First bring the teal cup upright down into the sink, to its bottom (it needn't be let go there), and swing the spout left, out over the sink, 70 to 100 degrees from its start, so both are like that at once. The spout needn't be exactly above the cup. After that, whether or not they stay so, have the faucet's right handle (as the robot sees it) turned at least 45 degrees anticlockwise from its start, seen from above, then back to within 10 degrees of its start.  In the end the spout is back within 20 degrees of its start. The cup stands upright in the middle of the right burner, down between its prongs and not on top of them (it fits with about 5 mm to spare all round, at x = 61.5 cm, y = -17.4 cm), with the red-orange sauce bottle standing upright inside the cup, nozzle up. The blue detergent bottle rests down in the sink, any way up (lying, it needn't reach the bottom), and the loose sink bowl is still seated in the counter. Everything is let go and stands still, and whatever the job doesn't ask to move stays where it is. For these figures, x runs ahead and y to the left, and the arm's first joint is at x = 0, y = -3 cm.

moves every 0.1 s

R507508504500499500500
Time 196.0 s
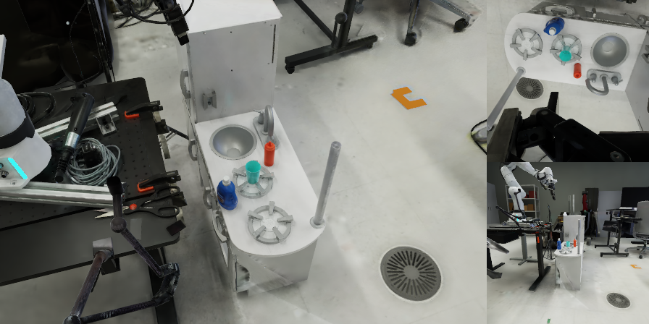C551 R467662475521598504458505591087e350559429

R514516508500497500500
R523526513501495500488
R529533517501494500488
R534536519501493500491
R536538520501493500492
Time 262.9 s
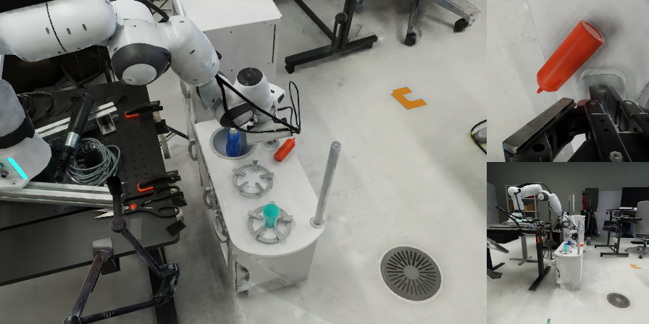C551 R527789510522595521403524494013e444649456

R501502500
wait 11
R502501501
R502500501
hold
hold
hold
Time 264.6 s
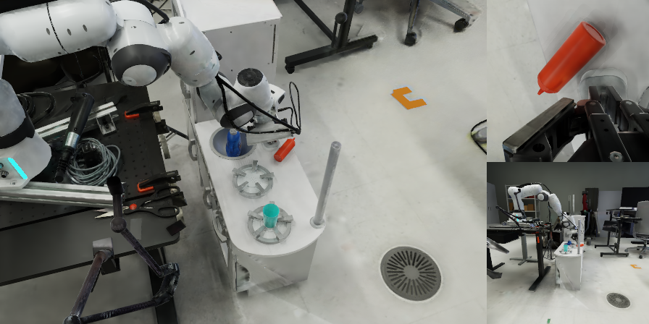C551 R528789510523595521403524494013e444650456

hold
hold
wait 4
R500501499500500500532
R500501499500500500532
R500500499500500500529
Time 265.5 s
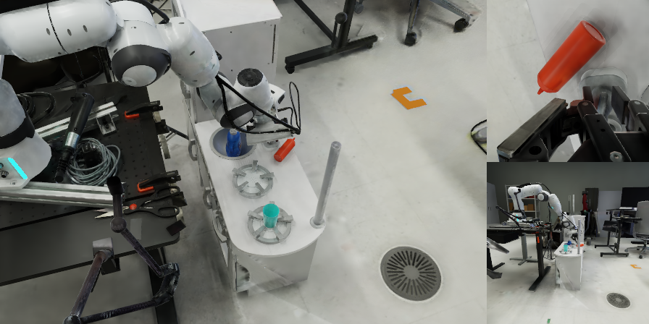C551 R528789511523595521403524494029e444650456

R500499499500500500521
R500497491500501500512
R501496483500503500500
R502495475501509502500
R502494470502514504500
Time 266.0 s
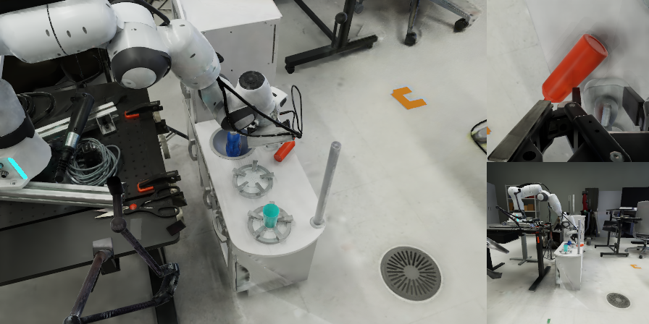C551 R530790506523595520403524498046e444650454

R500494473504519507500
R497494479506521510500
R495493485507522511500
R494494488508523512500
R494494489508523512500
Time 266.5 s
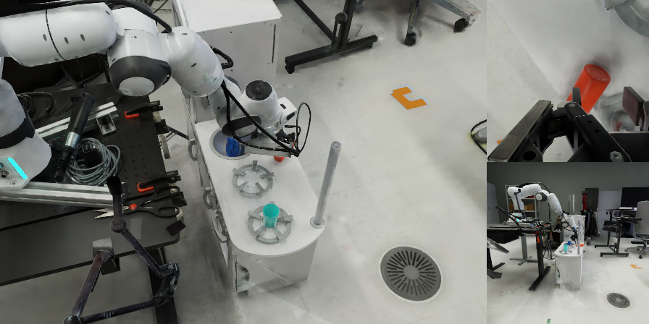C551 R532790499520595523404514526046e446650449

R495495490509523512500
R496495490510523512505
R496496490510522511505
R495497493508517508505
R495502496506512506500
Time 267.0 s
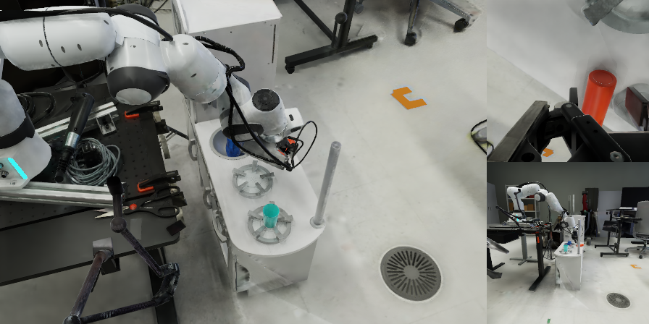C551 R533788495518594529413501549051e447650444

R494506499505510505500
R495508501505509505500
R497507502504507504500
R499505501502505503500
R499503501501503502500
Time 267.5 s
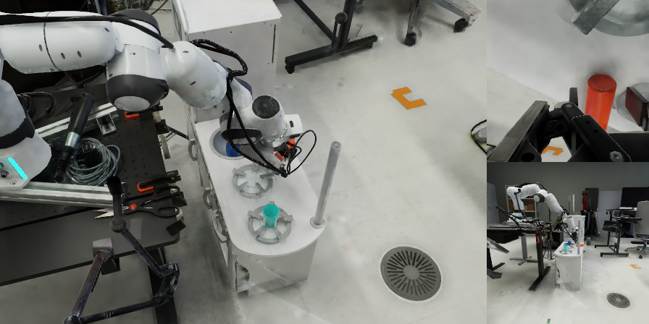C551 R533790494517593532418495557051e447652441

R498502502
R498501502
R498501502
R498501501
R498501501
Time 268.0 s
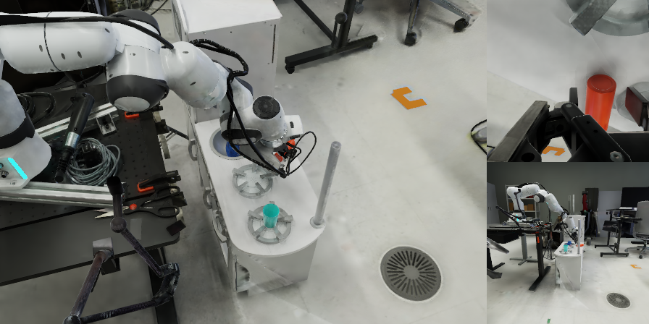C551 R533790495516593533419494558051e446652442

R499501501
hold
hold
hold
hold
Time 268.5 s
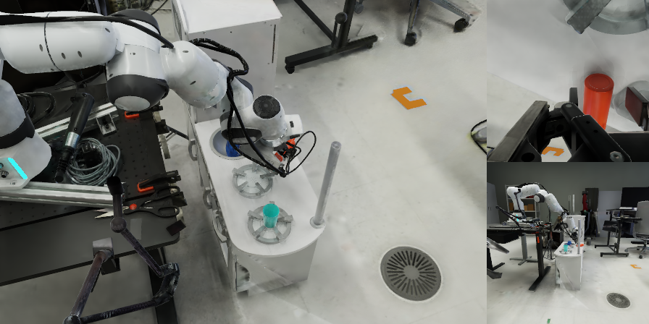C551 R532790495516593533419493558051e446652442

hold
R500501498
R500501498
hold
hold
hold
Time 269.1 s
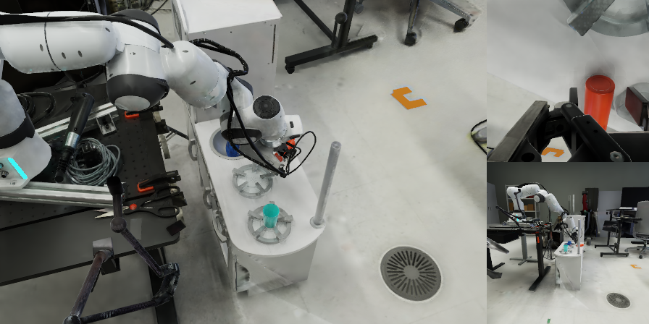C551 R532791495516593532419494558051e446652442

hold
R500502502
R501504503
R501506504
R502508505501500500500
R502509505
R502509505
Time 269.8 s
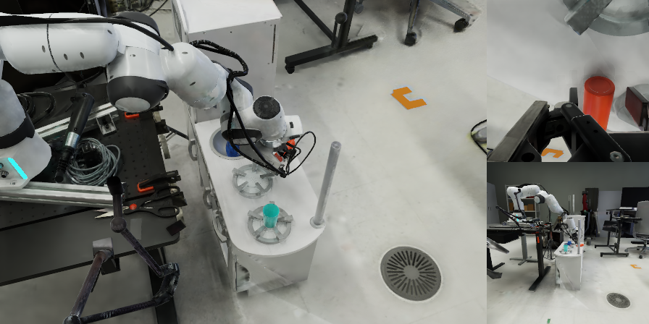C551 R532793496516593532419494558051e446655443

R503509505
R503509506
R503509506502500500500
R503509506
R504509507
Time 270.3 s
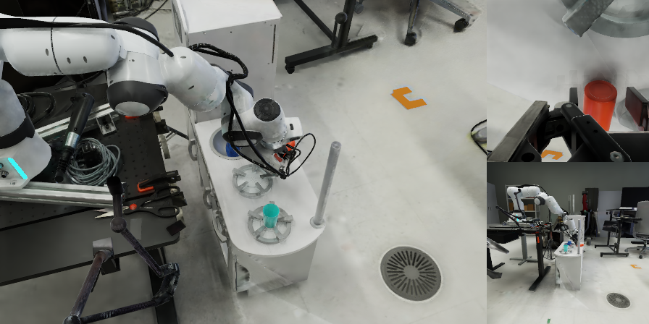C551 R533796497516593532419494558051e445659445

R504508507
R504508508
R504508508503500500500
R503508508503500500500
R503506506e495512506
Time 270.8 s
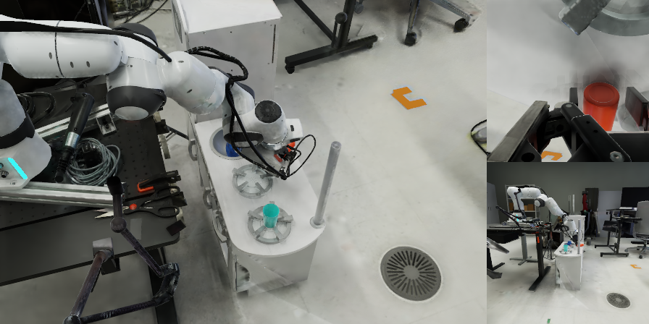C551 R533799499515593533419493558051e443663446

R503503504e496508505
R503501503
R502500501
R501501499
R501502497
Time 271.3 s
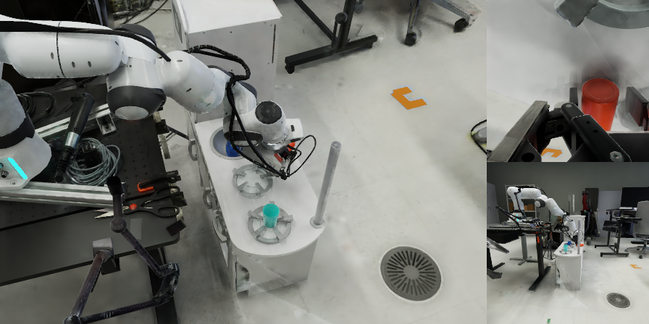C551 R534799501516593535419492558051e442665448

R500502497
R500501498
hold
hold
hold
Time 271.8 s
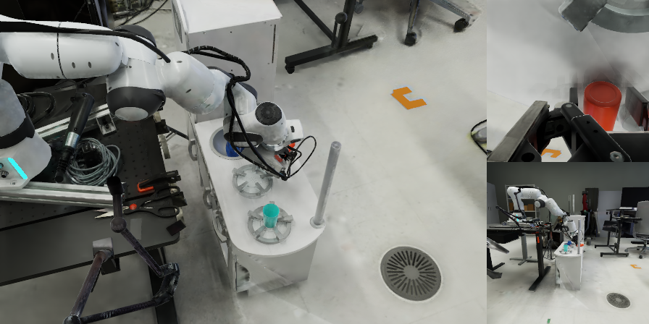C551 R534799500516593535418492557051e442665448

R500499500501500500460
R500500500501500500460
R500500500501501500460
R500499500501501501461
R500499500500500501469
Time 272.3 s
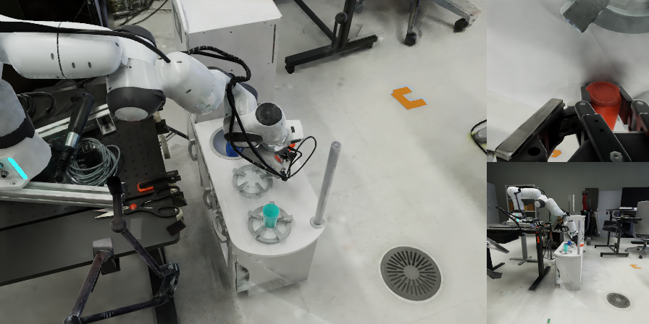C551 R534799500516593535419492557029e442665448

R499499501500500500470
R498494498500500500470
R496489495500500500470
R495482491
R493475488
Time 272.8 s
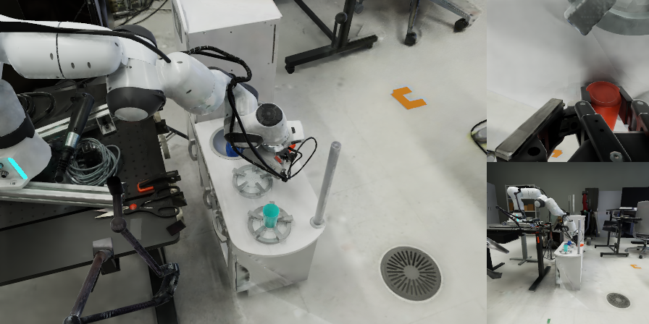C551 R534798499516592535419492558029e443663446

R492470486
R489466485
R486465485499506501490
R483465486499513501490
R480470488498520501490
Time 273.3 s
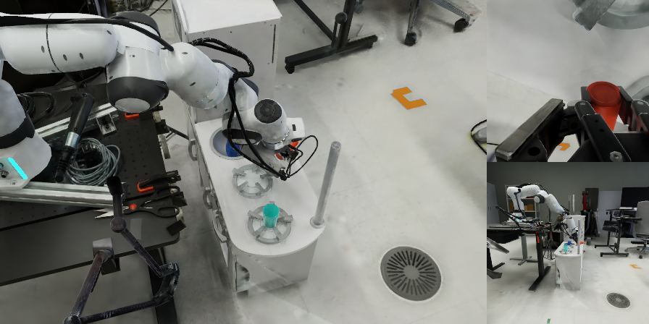C551 R535790495519592535423491563029e446653443

R478475488497524501490e503449518
R478481487495526502490
R479485487495527502490
R482486488494527501490
R484487488495528501490
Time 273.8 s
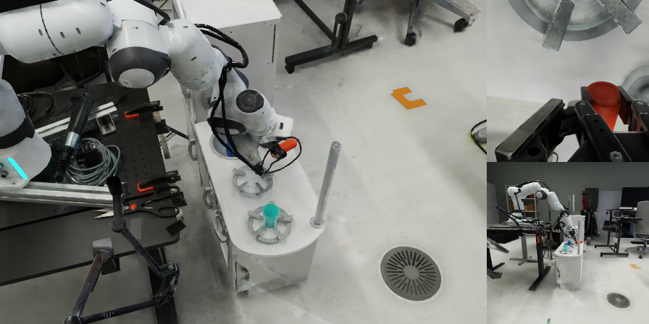C551 R529787494526593527446490584029e446644451

R485488487495528501490
R486488487495528501490
R487488487495528500490
R488487488495528500490
R489486489496528500490
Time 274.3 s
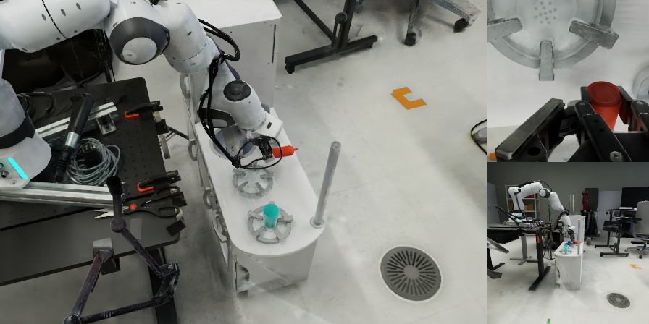C551 R525788492530594515477492597029e442641464

R489486489496528499490
R490486489496529499490
R489486488496529500490
R489487490497528501490
R490488491497528501490
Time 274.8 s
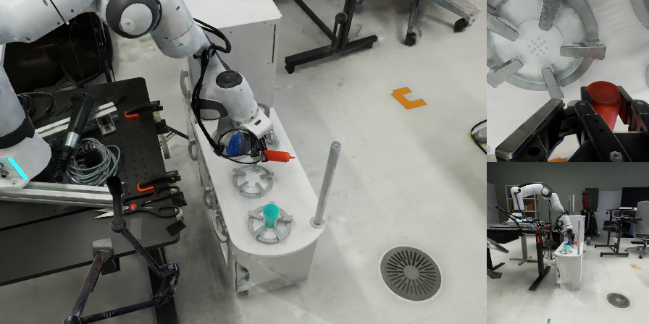C551 R521787490531595502511494599029e434641479

R490489490498528501490
R491490489497529500490
R491492489497529500490
R491493489497529500490
R492493490497528499490
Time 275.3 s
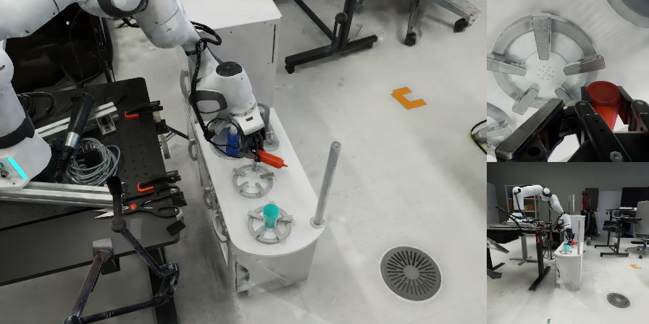C551 R517786488526596491544496590029e424642490

R492493490498528499490
R493492490498528499490e480503518
R493492490498529499490
R493491490498529500490
R493491491498528500490
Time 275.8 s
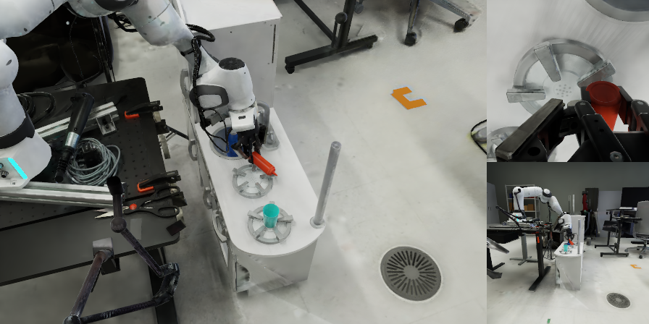C551 R512787486519597483571498570029e418645495

R493491492498528500490
R494491493498528499490
R494492493498528499490
R495493494498528499490e496499503
R496499495498528499490e499502500
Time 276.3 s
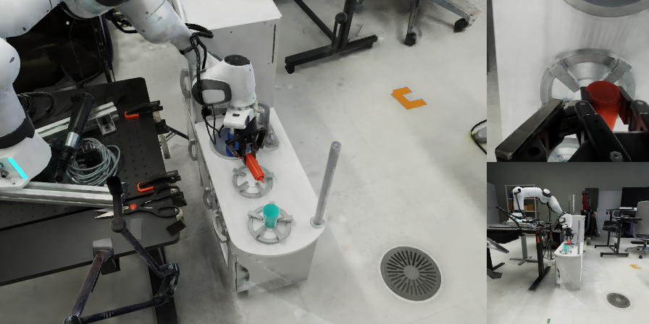C551 R508786485510597478591500542029e416645497

R497503495498526499490
R501502495498519499490
R505504495498512498490
R507504496498507498490
R508505497498504498490
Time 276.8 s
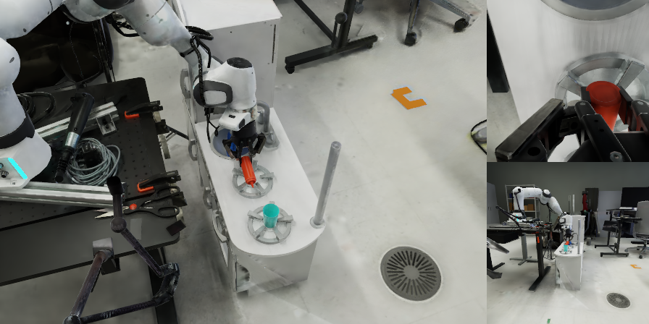C551 R505789484505597477597501525029e416647497

R508504498498503499490
R509504499498503499490e510502492
R509503499499502499490e511501491
R509502500
R509501500
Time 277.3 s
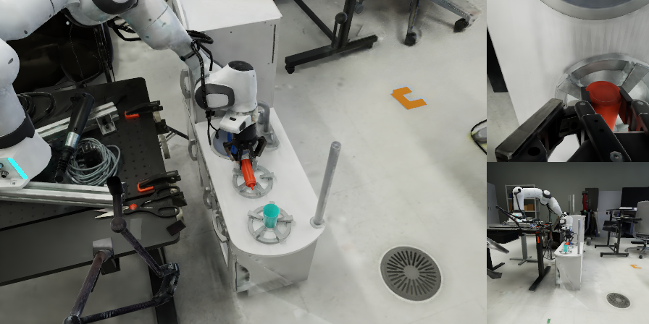C551 R506792483504597476597502524029e417649496

R508500501
R507500501
R506500501
R506500501
R506500501
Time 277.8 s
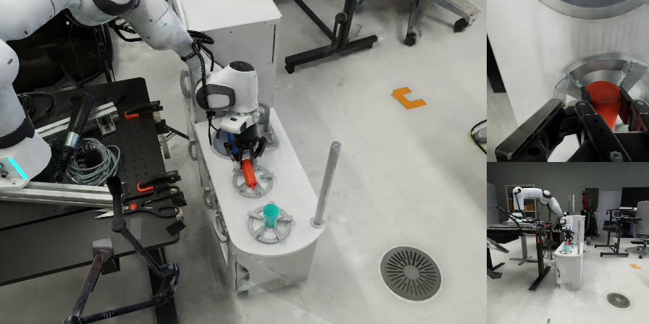C551 R506792483504597476597502524029e418649495

R506499501
R505499501
R503499500
R502498500
R501498500
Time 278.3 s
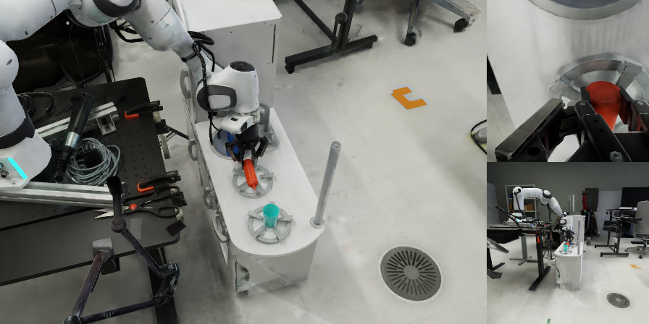C551 R507792483505597476597500523029e419650494

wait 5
R500500499499501500490
R500501497499503500490
R500502497
R500502497
R500502497499501500528
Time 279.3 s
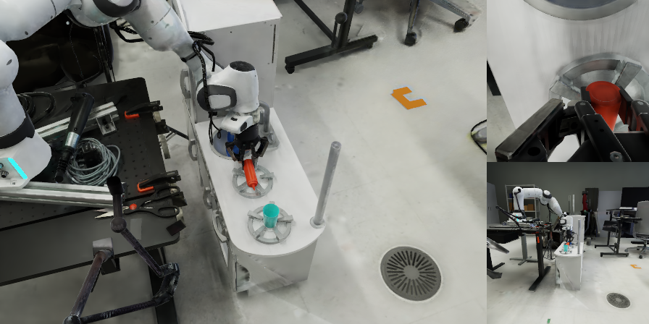C551 R507792483506597476598499521029e419650494

R500502497499501500528e505499496
R500502497499501500528e506497495
R500501498500500500521
R499491499506500501513
R498480499510500502500
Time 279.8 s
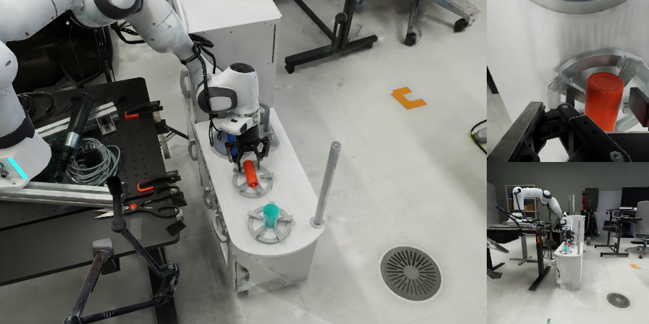C551 R508793482506597475598499520058e421649492

R497475496517500504500
R494473492522500506500
R493477489525500507500
R493481488526500507500
R492484488527500506500
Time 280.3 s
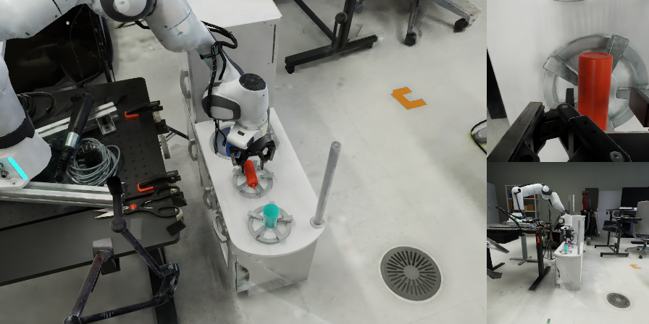C551 R511788477501600500598500519058e433638479

R492487490526499506500
R491489491526499505500
R490491492526499506500
R489491494526499506500
R491491495527499506500
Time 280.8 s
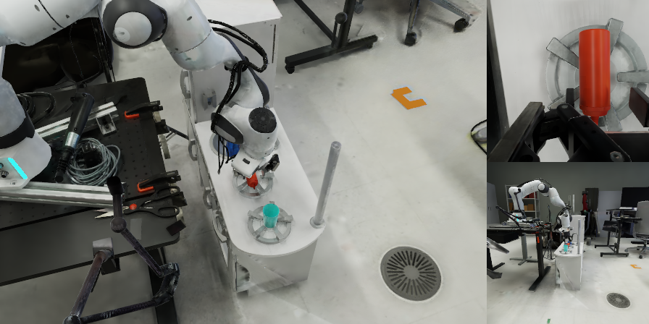C551 R511787470495595529598500518058e444633458

R495492496527499505500
R497493496527500504500
R498495500520500503500
R498498501518500502500
R497502503517499502500
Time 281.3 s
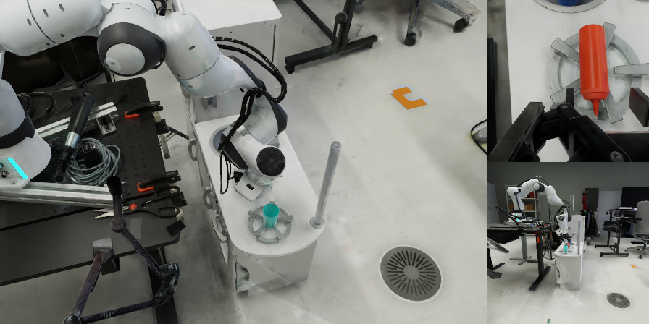C551 R511783465491584553599500517058e447634441

R497504504517499503500e503522472
R497507503516500502500
R498510501514500502500
R497512500513499502500
R496512502511498502500
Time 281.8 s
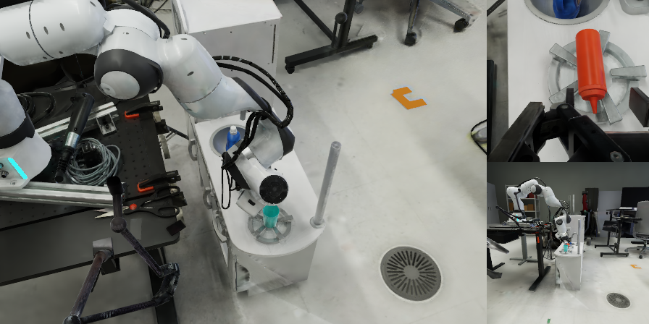C551 R512784464490575566599500516058e448639432

R495510505507498501500
R494508506505497501500
R493506508503497501500
R493504508502497501500
R492504507502497501500
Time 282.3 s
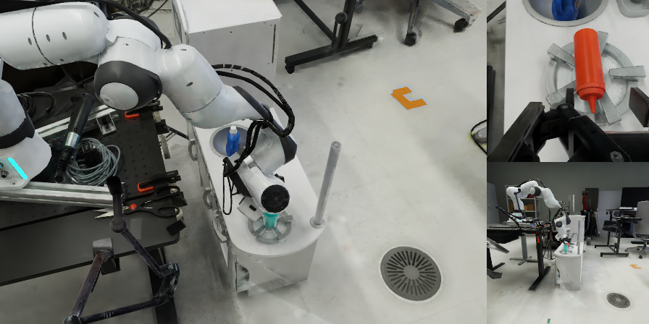C551 R513785464489572569599499516058e448643430

R492504505
R494504503
R497503501
hold
hold
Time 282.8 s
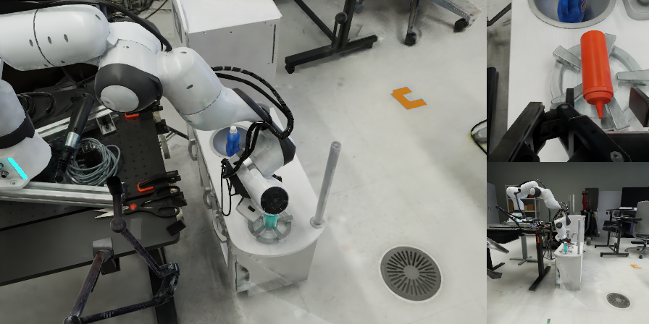C551 R511786465488571570598499518058e448645430

hold
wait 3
R499502501
R500504503
R501506505
R502508506
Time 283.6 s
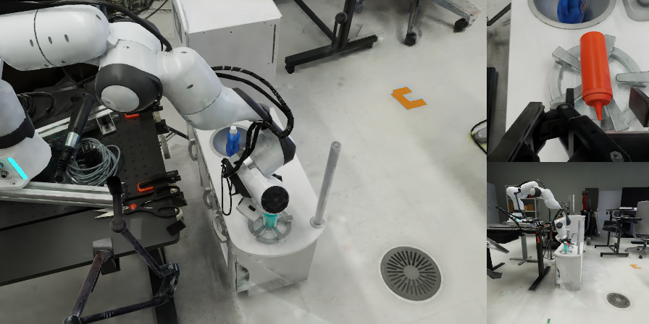C551 R511787466487571570598499518058e448645430

R501510506
R501510506
R501511506
R501510506
R502510507
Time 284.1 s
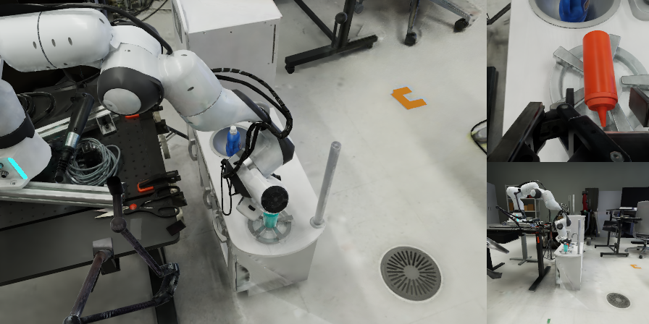C551 R510790468486571570598499520058e448648431

R502510507
R502510507
R502511507
R503508505
R504506503499503500500
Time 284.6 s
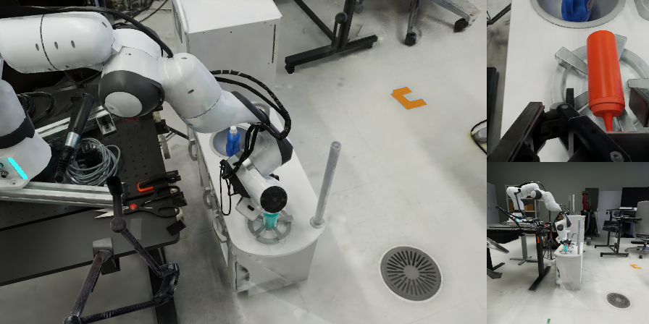C551 R509792470486570570598500521058e447650432

R505504502499503500500
R505503501499503500500
R505503501499503500500
R504503501499503500500
R503502501
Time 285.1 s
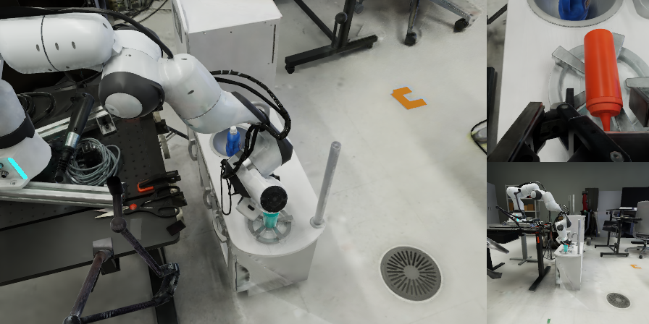C551 R510793470487571569598500519058e447651432

R502501501
hold
hold
hold
hold
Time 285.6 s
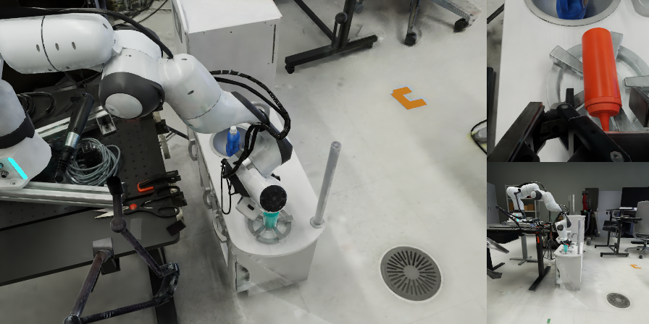C551 R510793471487571569598500518058e447651433

R501500500500500500460
R501500500500500500460
R501500500500500500460
R501500500500500500460
R501500500500500500464
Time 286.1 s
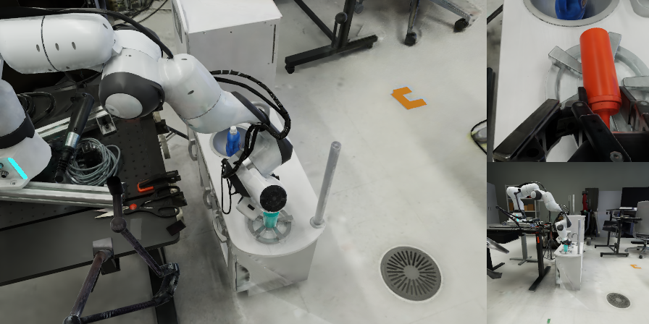C551 R511793471487571569598500518034e447651433

R500500499500500500465
R498494499500500500465
R496488499500500500465
R495479498
R495471498
R493464498
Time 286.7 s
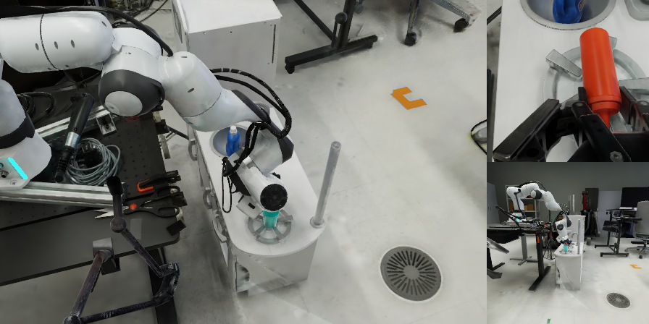C551 R512790471488571570598499517034e447649433

R491459498
R489455497496499500490
R488453497493499499490
R487446495486499498490
R486440493480500498490
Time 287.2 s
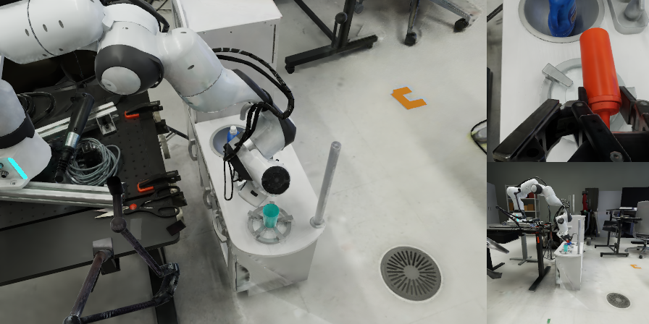C551 R514778470491575565599498516034e448635435

R486441488475500498490
R485443484472500498490
R484451479471500498490
R483459474471500499490
R484468470471500499490
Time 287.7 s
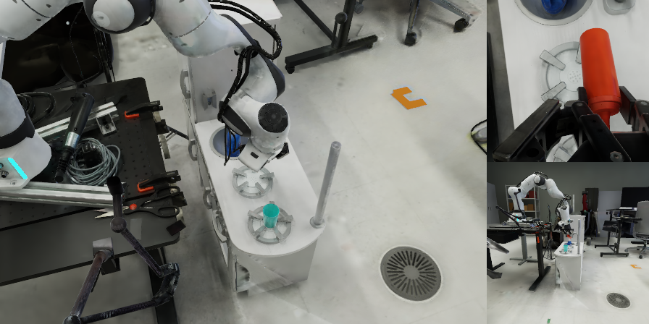C551 R517763467497593538599497514034e442615451

R486473468471500499490
R489478468472500498490
R492481469472500498490
R494483469472500498490
R496485468472500498490
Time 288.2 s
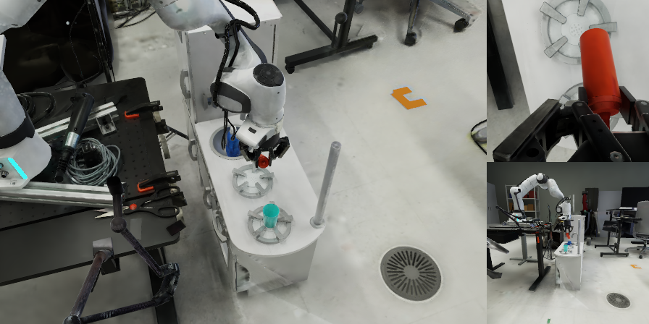C551 R518757458501600505599499513034e435611466

R499489466471500497490
R501493465471500497490
R502497464470499497490
R504499463470499497490
R506499463470499497490
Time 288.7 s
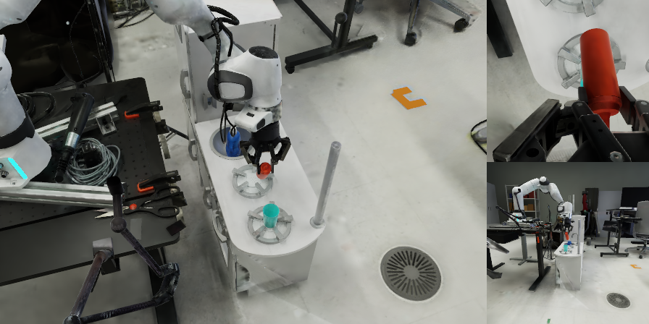C551 R519755449504597475599499512034e428616481

R509499464470500498490
R510498465470500499490
R511498465469500499490
R512501467471500499490
R511505470474500499490e494550509
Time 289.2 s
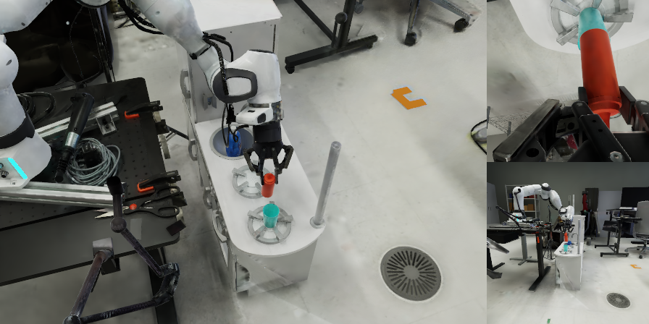C551 R522755439508582443599498511034e422633492

R509506474478500499490e499541502
R507507479484500500490
R505505484490500501490
R503503488493500502490
R502501490495500503490
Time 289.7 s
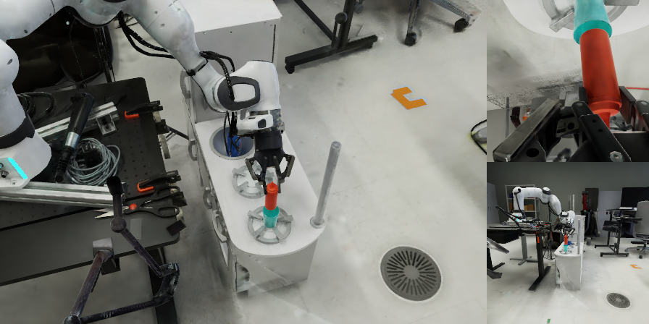C551 R524760435510573432599497511034e421644493

R501500491496500503490
R501501491496501503490
R500500491497501503490e511496490
R500500491497501503490e512494490
R500499491498501503490
